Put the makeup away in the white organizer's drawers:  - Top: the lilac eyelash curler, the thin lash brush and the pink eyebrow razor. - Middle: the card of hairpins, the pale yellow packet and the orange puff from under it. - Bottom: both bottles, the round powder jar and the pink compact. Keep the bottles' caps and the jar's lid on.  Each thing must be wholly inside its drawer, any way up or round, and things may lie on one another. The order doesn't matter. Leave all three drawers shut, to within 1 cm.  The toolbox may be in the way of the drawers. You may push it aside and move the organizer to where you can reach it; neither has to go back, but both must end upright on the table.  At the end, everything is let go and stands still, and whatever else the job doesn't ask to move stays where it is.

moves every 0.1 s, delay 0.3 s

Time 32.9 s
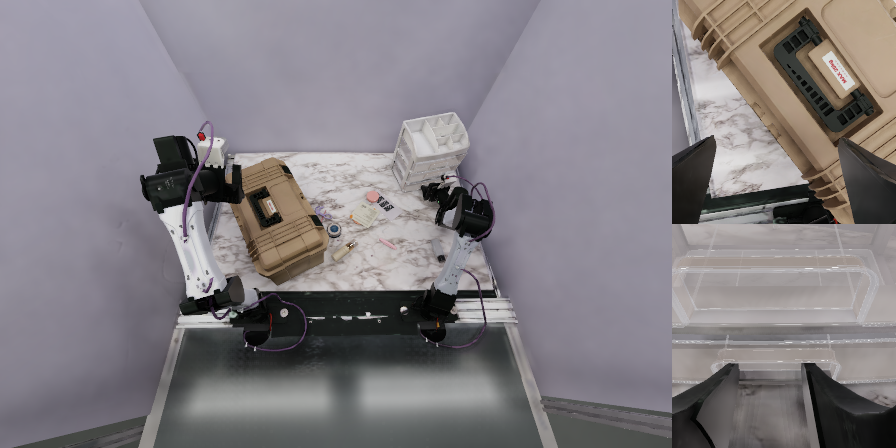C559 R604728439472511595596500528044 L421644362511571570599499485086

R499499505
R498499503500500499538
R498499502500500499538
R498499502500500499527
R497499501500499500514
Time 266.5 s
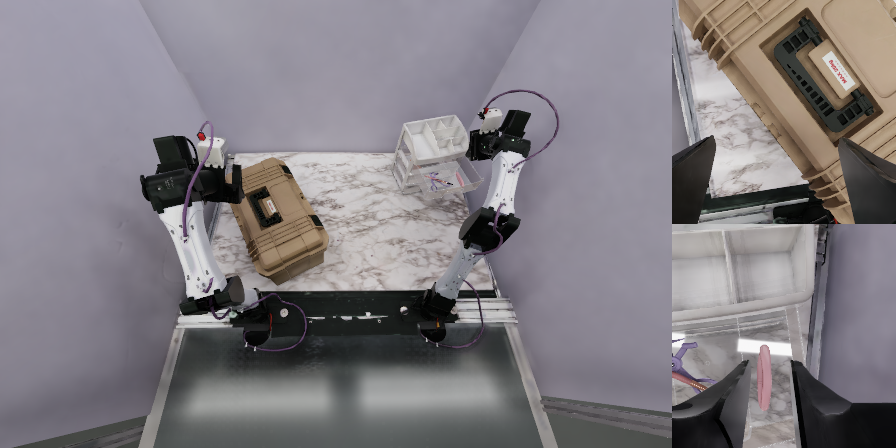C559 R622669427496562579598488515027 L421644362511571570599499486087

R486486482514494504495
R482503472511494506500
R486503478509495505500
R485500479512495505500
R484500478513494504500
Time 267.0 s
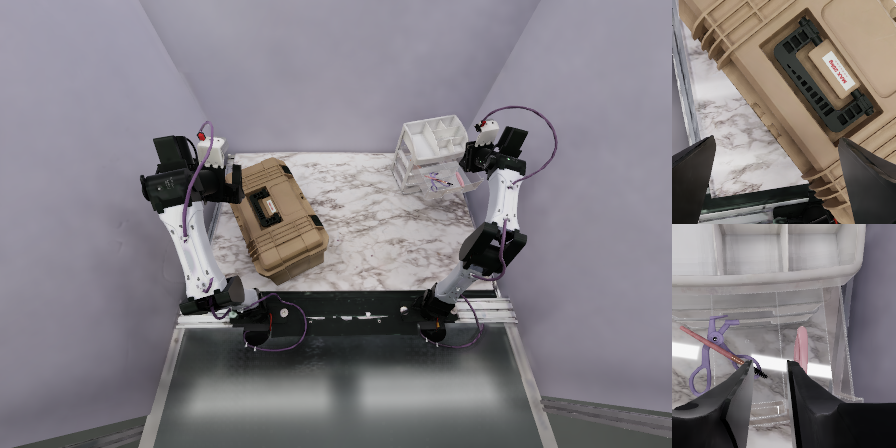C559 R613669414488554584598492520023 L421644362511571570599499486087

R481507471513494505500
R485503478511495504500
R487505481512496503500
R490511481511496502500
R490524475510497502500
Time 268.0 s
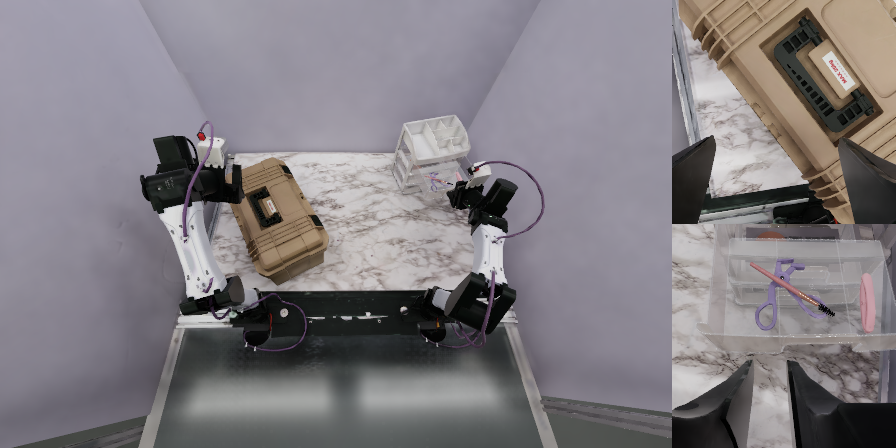C559 R601679390481534592597494523023 L421644362511571570599499486087

R496511536502502503500
R493505546504501502500
R497502537503501502500
R500494541506502501500
R500488545509502500500
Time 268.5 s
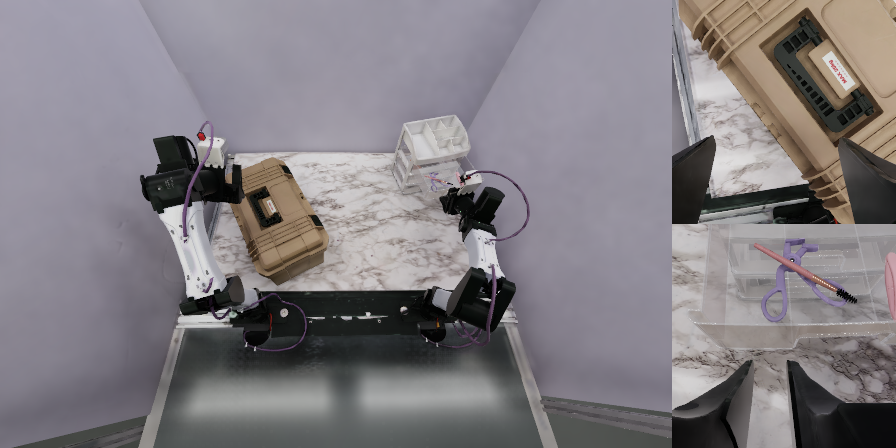C559 R598689395479535592597498523023 L421644362511571570599499486087

R496489553510501501500
R492492556510500501500
R493493555509501502500
R495492551509501501500
R497492542508501501500
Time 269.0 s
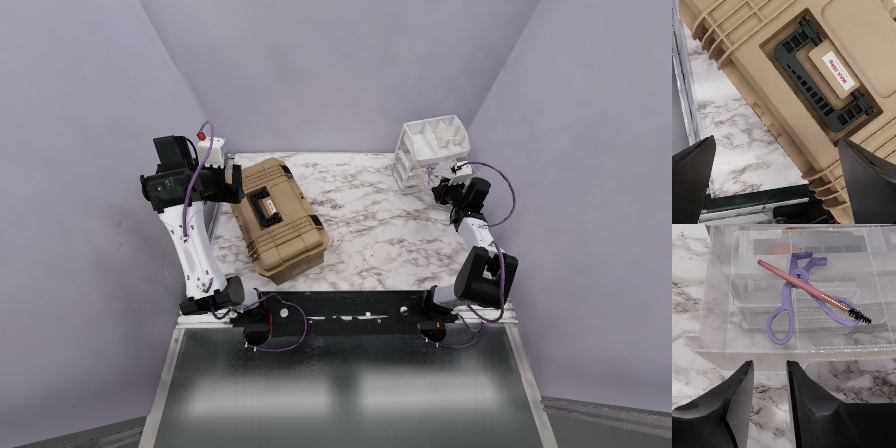C559 R594690408478530593597500523023 L421644362511571570599499486087

R498493536507501501500
R499494531506501501500
R499495530506501500500
R499499526504500500500
R499501522
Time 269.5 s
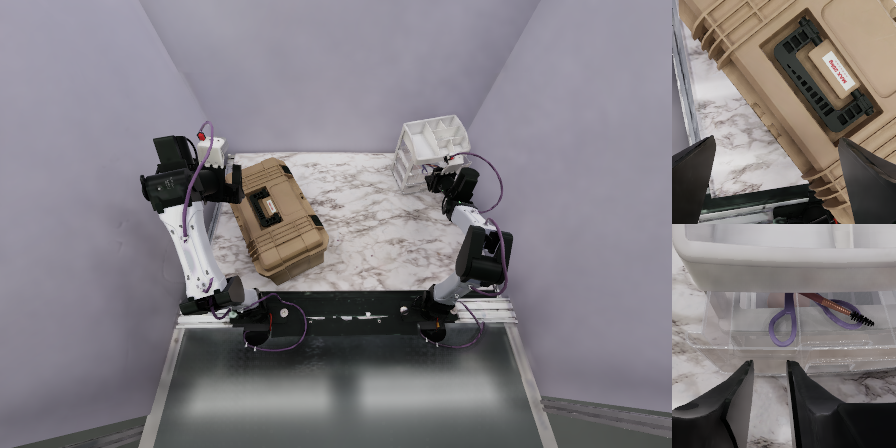C559 R591690420477525594597500523023 L421644362511571570599499486087

R499503519
R499505518501500500500
R498506518
R498507518500499500500
R499506516
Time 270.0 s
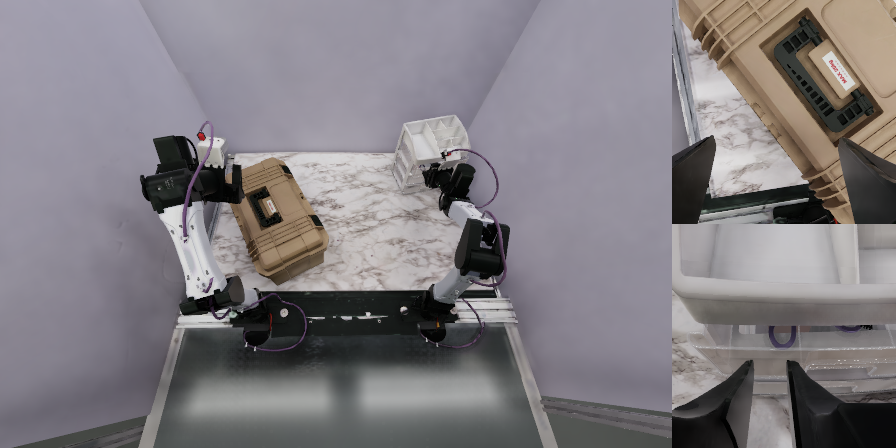C559 R589690426477522595597500524023 L421644362511571570599499486087

R501505513
R502505511
R502504510
R502504510
R502504510
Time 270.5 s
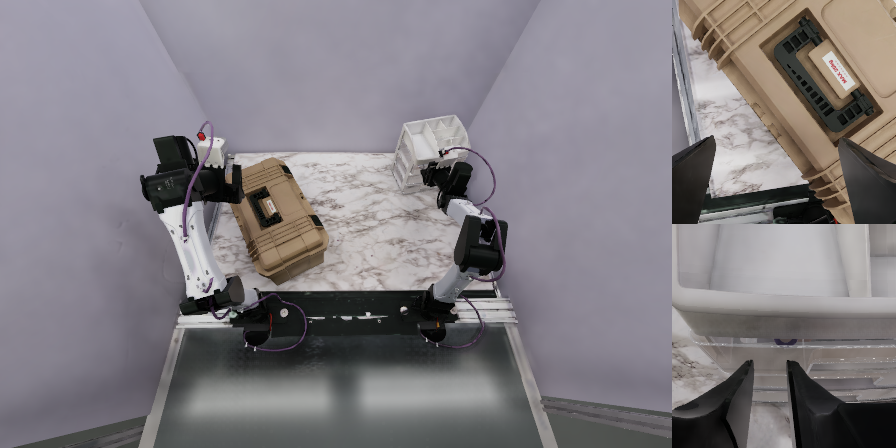C559 R588691428476522595597500525023 L421644362511571570599499486087

R502504509
R501502505
R500500503
R500499502
hold
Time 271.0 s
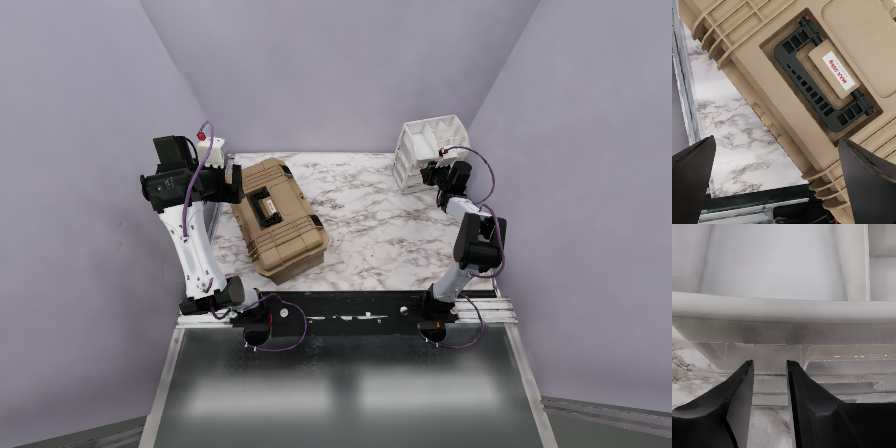C559 R589692430476522595597500525022 L421644362511571570599499486087

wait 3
R501498491501499500500
R502498481501498500500
R502509470495497500500
R499520460489496501500
R501527455484496501500
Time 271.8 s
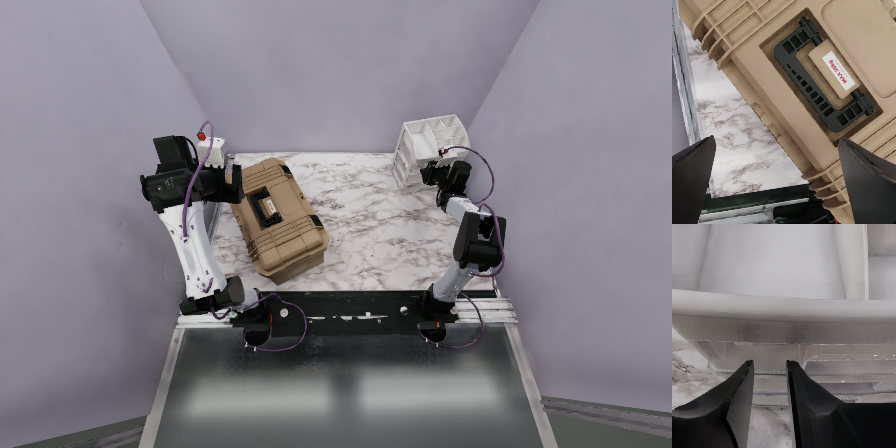C559 R589692430476522595597500525022 L421644362511571570599499486087

R503524448481496500531
R505520441479496500531
R506515438479496500522
R511491448488499498528
R515473458496500497527
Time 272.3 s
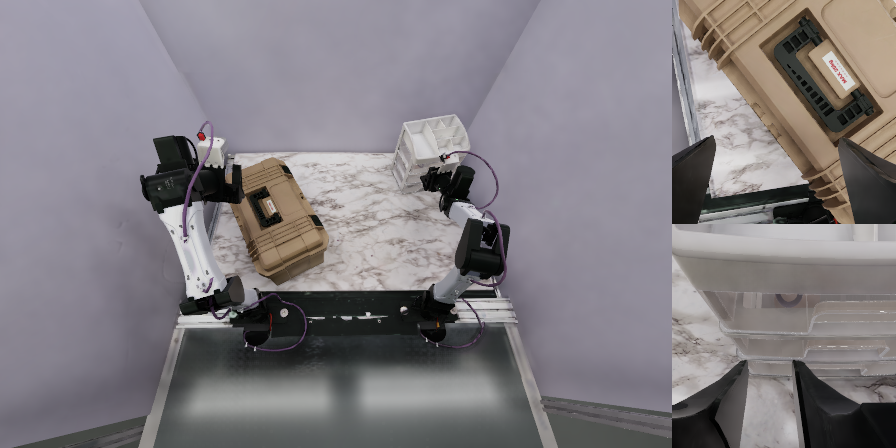C559 R590695420474531591596503526052 L421644362511571570599499486087

R512475469499500497526
R509479478500500498508
R503490485499499499505
R500500487497498500500
R499504487496498500500
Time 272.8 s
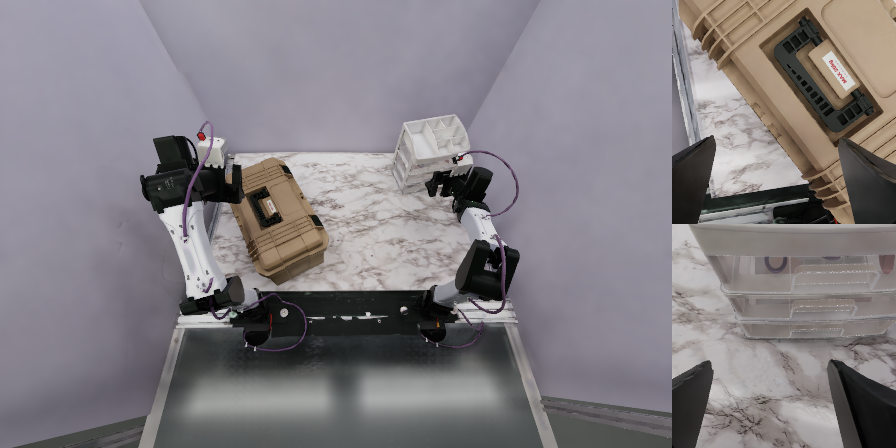C559 R596685410477533592597501524083 L421644362511571570599499486087

R499504488497498500500
R499503488497498500500
R499502489497498500500
R499502490
R499502492
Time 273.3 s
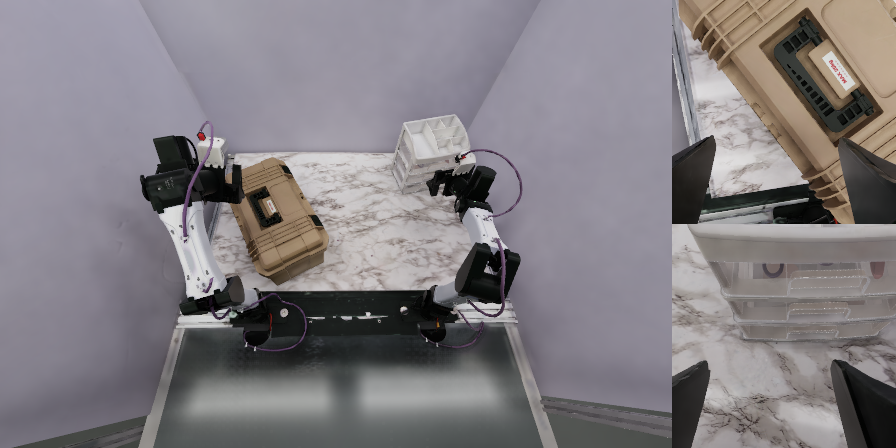C559 R596683409477533592597500524086 L421644362511571570599499486087

R499502496
R499503498
R500504499
R500502500
hold
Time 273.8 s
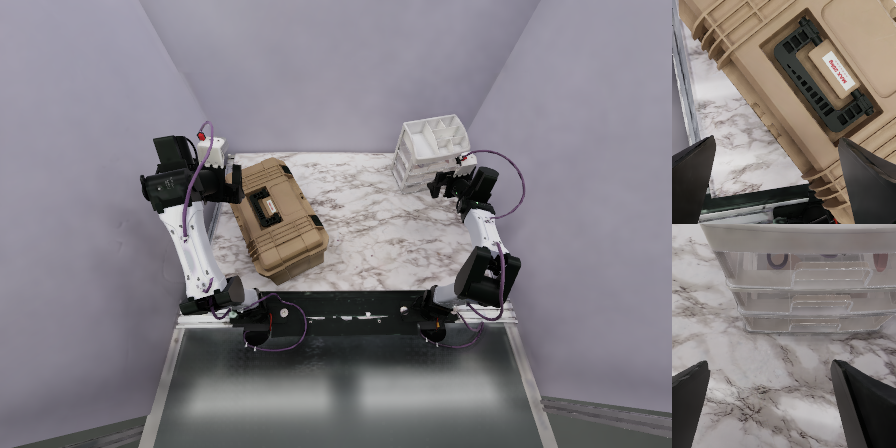C559 R596683406476535591597501525086 L421644362511571570599499486087

hold
hold
hold
hold
hold
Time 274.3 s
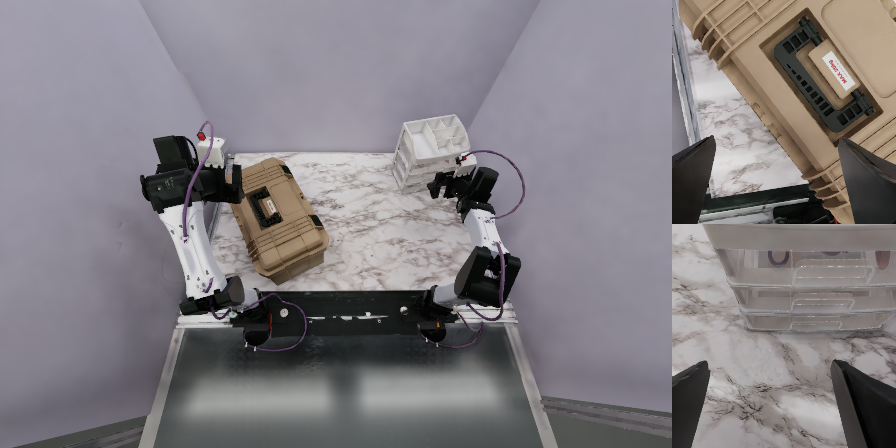C559 R596683406476535590597501526086 L421644362511571570599499486087

hold
hold
hold
hold
hold
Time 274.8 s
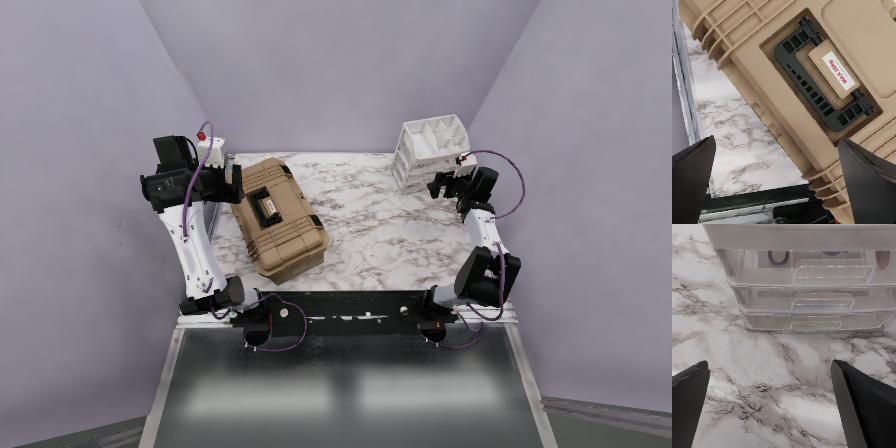C559 R596683406476535590597501526086 L421644362511571570599499486087

hold
hold
hold
hold
hold
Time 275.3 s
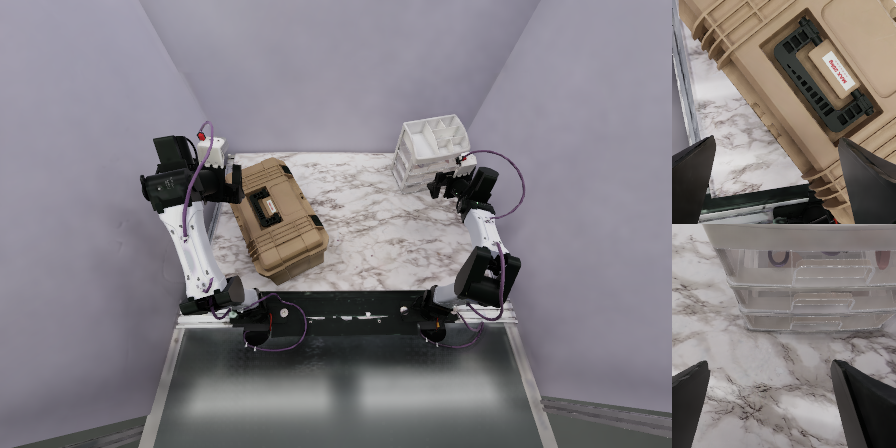C559 R596683406476535590597501526086 L421644362511571570599499486087

done
